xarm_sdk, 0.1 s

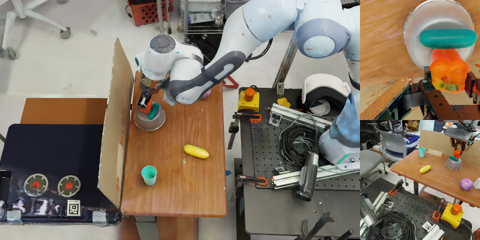R 700 -77 97, 23 -6 -97, 25 97 0, 40. Camera 517 695 1250, 4 -52 -85, -100 -8 0
arm.set_servo_cartesian([700.3, -77.1, 97.1, -179.7, 13.7, 165.4])
arm.set_gripper_position(390)

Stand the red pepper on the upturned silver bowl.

arm.set_servo_cartesian([699.4, -77.0, 99.3, -179.6, 14.6, 165.4])
arm.set_gripper_position(550)
